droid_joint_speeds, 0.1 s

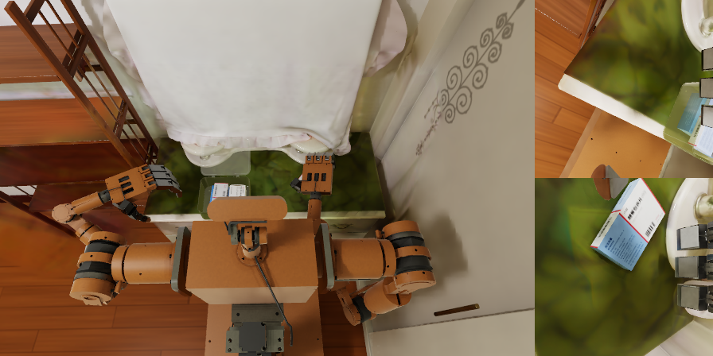R joints 86 -97 -112 -101 -93 30 65, 448 -231 68, 0 -9 -100, -48 87 -8, 81, tips -130 -43 140, -185 -134 129, -162 -165 126, -136 -190 113. L joints -82 -71 -148 103 -113 -113 -115, 300 427 151, -21 9 -97, 94 -25 -23, 115, tips -132 40 142, -207 171 112, -182 200 111, -151 224 101. Camera -197 -43 1270, 48 1 -87, -2 -100 -2

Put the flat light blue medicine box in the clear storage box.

[0.18, -0.27, 0.05, 0.31, -0.14, 0.43, 0.04, 0.29, 0.000, 0.000, 0.000, 0.000, 0.000, 0.000, 0.000, 0.000, 0.000, 0.000, 0.000, 0.000, 0.00, 0.00, 0.00, 0.00, 0.00, 0.00, 0.00, 0.06, 0.000, 0.000, 0.000, 0.000, 0.000, 0.000, 0.000, 0.000, 0.000, 0.000, 0.000, 0.000]
